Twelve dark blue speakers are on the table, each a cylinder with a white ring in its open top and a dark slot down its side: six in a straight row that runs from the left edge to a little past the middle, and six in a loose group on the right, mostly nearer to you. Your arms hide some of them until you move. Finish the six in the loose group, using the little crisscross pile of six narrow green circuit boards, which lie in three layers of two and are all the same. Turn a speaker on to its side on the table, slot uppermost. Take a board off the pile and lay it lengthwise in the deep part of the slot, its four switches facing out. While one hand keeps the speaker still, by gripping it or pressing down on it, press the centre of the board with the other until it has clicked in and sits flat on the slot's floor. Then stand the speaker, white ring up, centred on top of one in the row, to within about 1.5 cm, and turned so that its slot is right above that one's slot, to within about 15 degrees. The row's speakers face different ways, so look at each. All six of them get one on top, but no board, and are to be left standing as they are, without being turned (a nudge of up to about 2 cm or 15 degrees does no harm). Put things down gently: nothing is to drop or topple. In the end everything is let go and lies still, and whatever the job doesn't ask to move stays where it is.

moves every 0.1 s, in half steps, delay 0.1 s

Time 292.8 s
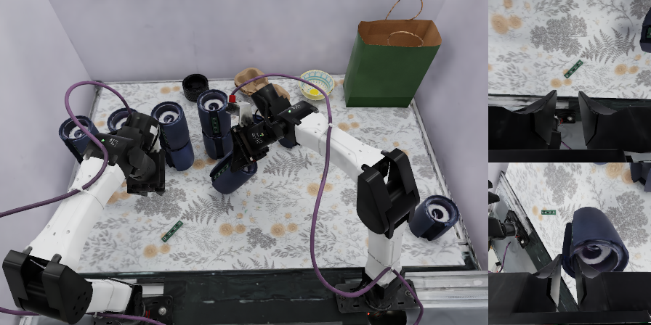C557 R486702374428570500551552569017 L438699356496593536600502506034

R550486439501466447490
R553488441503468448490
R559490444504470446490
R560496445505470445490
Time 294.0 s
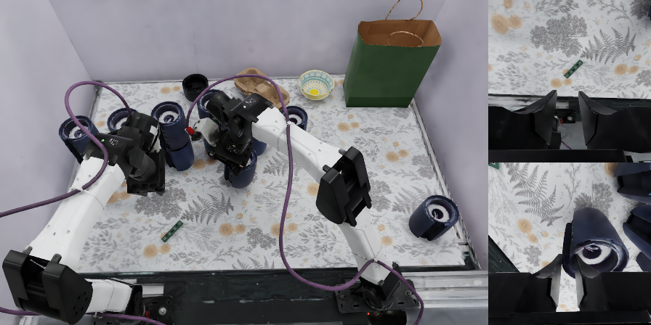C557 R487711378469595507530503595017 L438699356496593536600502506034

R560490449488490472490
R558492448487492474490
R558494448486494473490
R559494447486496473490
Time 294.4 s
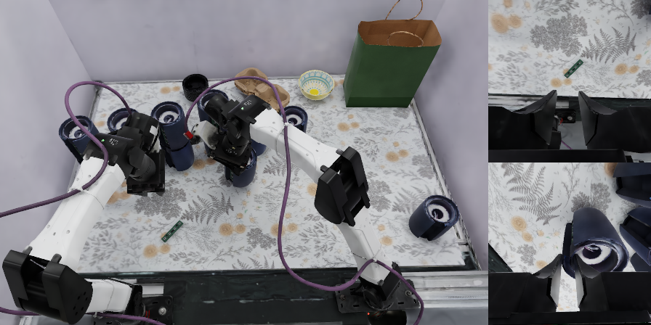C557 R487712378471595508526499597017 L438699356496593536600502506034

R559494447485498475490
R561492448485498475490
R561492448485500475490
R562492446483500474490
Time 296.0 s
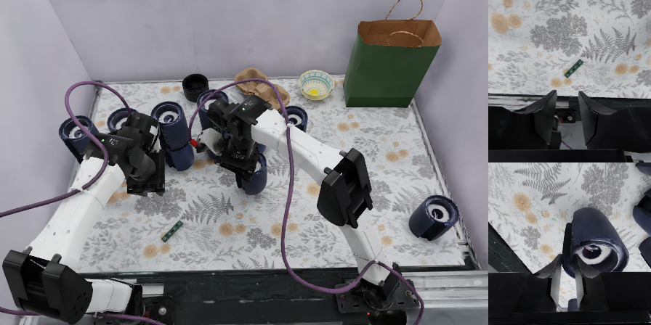C557 R494711372481598502524502597017 L438699356496593536600502506034

R500506500
R496504502
R496504502
R496504502
R496504502
R496504502
R496504502
R496504502
R496504502
R496514502501500503490
R496522502499498506490
R496532502499498506490
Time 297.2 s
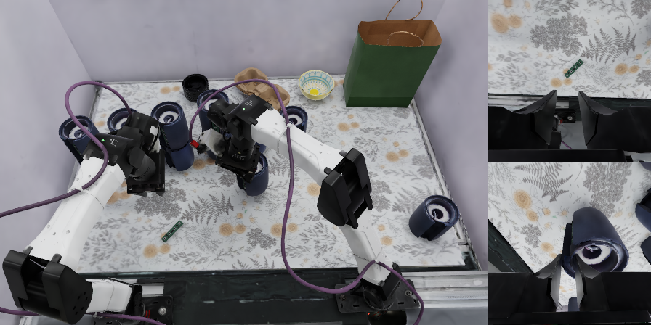C557 R495711371481598502524503597017 L438699356495593536600502506034

R498534499497496505490
R500526496499496506490
R499518497500498507490
R498514499500498507490
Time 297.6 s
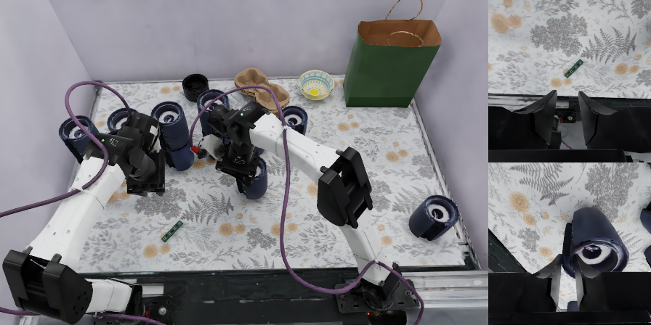C557 R495717371482598500523504597017 L438699356495593536600502506034

R498506499500500507490
R498500499501500505490
R498500499501500505490
R498500499501500505490
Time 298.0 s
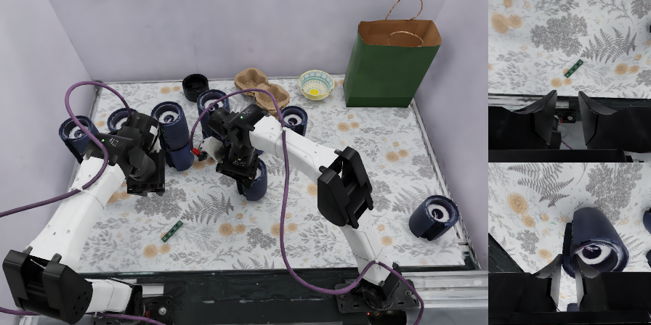C557 R495718371482598500523504597017 L438699356495593536600502506034

R498500499501500505490
R498500499501500505519
R500500500501500505519
R498500499501500505517
R507516492
R512540488487500490500
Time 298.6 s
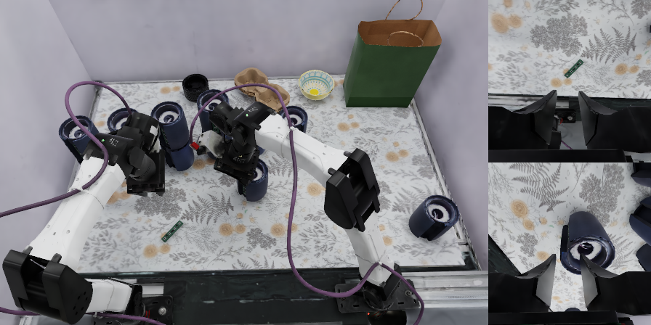C557 R493713373475597507522499597035 L438699356495593536600502506034

R513544487486500489500
R508536491487500490500
R508532491488500493500
R508520491491500495500
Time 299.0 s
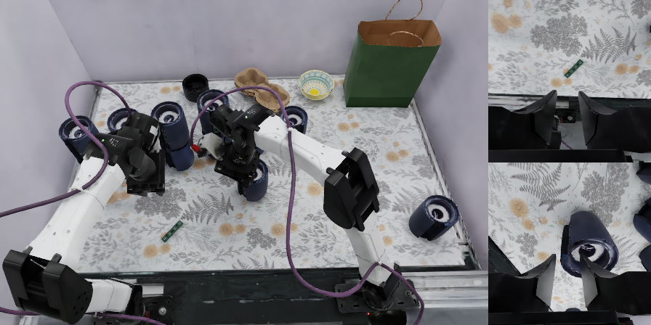C557 R493716372477597504522501597035 L438699356495593535600502506034

R507496492497500501500
R503474495502500504500
R501456498507500509500
R498438499512500512500
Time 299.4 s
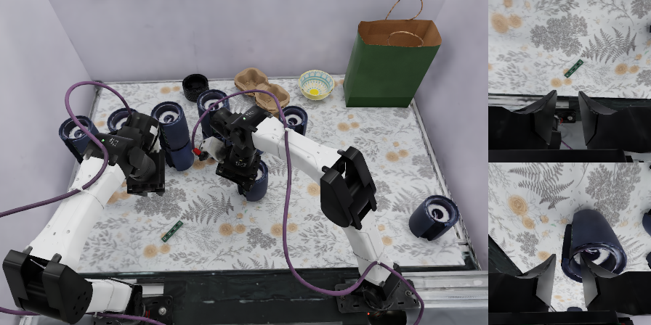C557 R495719371479598501522504597035 L438699356495593535600502506034

R498426499514500515500
R498416499516500516500
R501410503518506520500
R504414509517512522500
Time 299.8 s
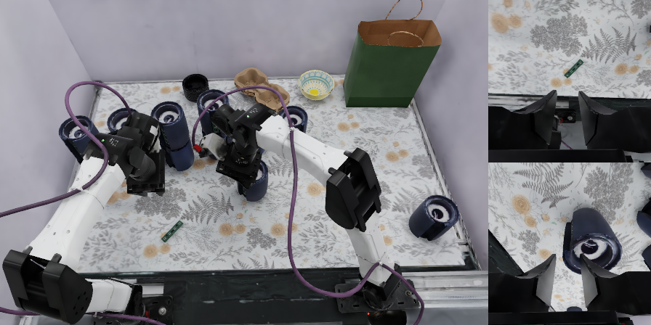C557 R495714371475597504522502597035 L438699356495593535600502506034

R508426518520524526500
R511438529523534532500
R508452537527540537500
R503456546532544540500
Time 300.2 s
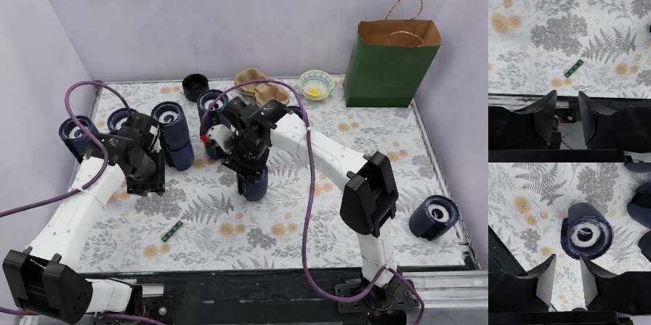C557 R498708372469595511531499595035 L438699356495593535600502506034

R495456555536546542500
R493454563537546543500
R492452569539546544500
R492450572542548543500
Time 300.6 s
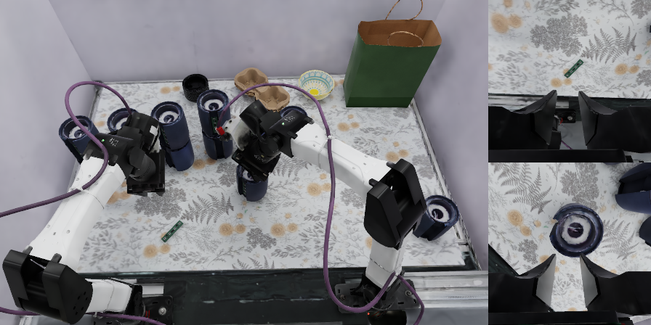C557 R502709375461589525548497587035 L438699356495593535600502506034

R492450572544548544500
R492448572542548543500
R488444563536538537500
R488446560534532534500
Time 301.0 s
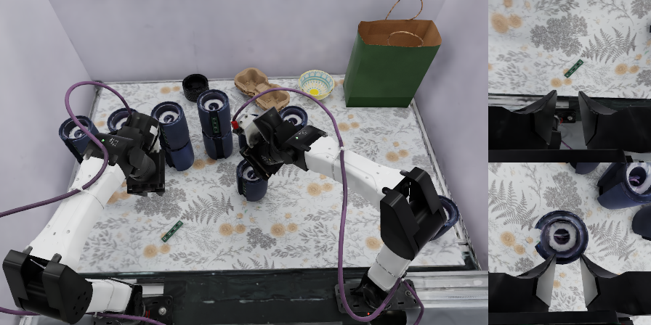C557 R504710380457579544566495575035 L438699356495593535600502506034

R487450553531528530500
R492458544530526527500
R493456540527524525500
R491456539526520522500
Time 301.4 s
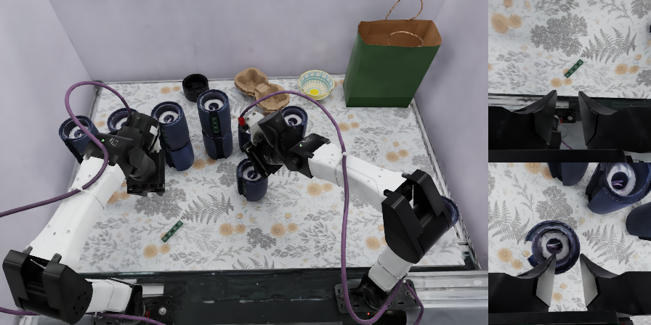C557 R504712383456574551572495569035 L438699356495593535600502506034

R490454536525518521500
R491458532523516520500
R493456528522514518500
R491452527520512517500
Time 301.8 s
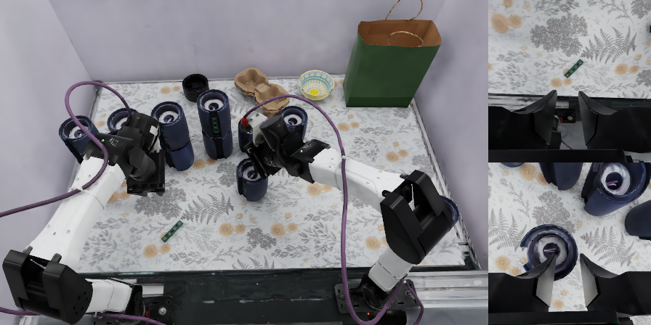C557 R504713385456571555575496565035 L438699356495593535600502506034

R489446526519510516500
R490446524520508514500
R491448523518508513500
R492448521518508513500
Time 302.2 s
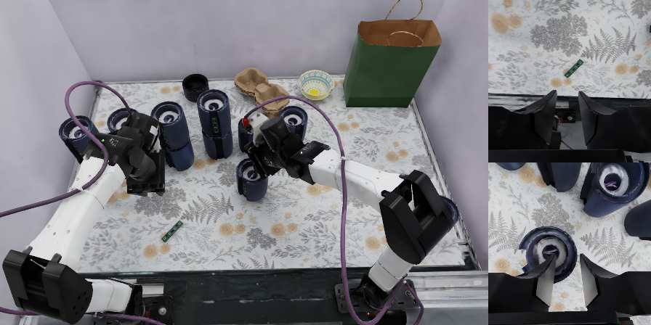C557 R504713385456569557576496564035 L438699356495593535600502506034

R493452519516508512500
R495466513511506509500
R496486507504502505500
hold
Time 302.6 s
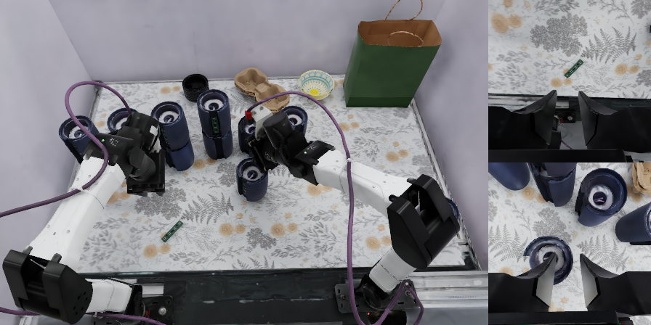C557 R503707388454562563579496561035 L438699356495593535600502506034

R498506499
R498506499
R498506499
R498506499
R498506499
R498506499
R498506499
R500506500
R500506500
hold
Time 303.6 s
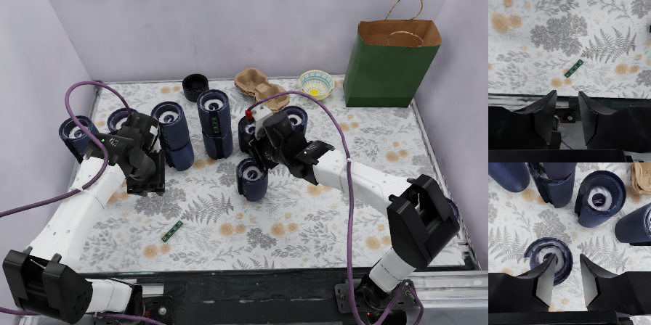C557 R503707388454562564579496561035 L438699356495593535600502506034

hold
hold
hold
hold
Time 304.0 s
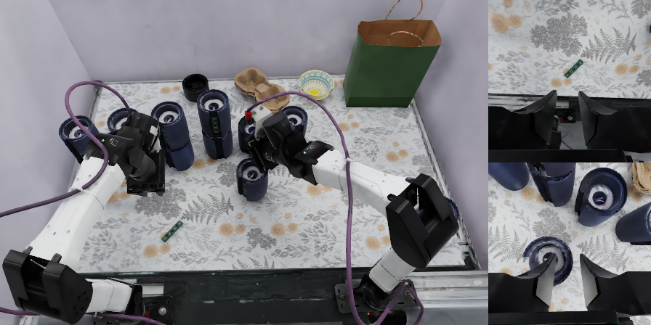C557 R503707388455563563579496561035 L438699356495593535600502506034

R502508501498504499500
R504518500498506496500
R504528500494508494500
R505534499494506494500
R505536499493506491500
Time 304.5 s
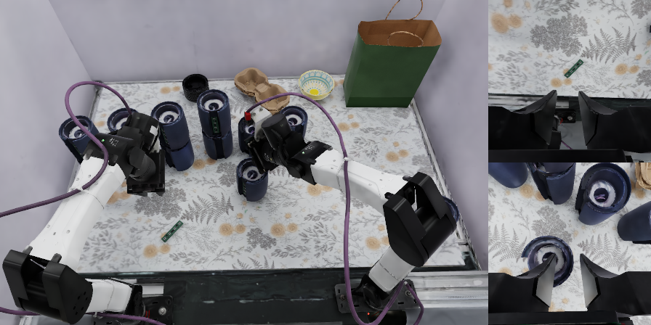C557 R503711388456565562580497560035 L438699356495593535600502506034

R505534499495506492500
R505534499495504492500
R507532500495504492500
R507524500497504494500
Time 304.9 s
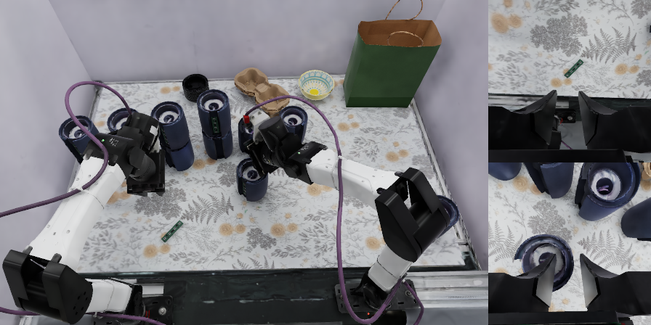C557 R503715388458568560580496560035 L438699356495593535600502506034

R505516499
R505508499
R505504499
R505504499
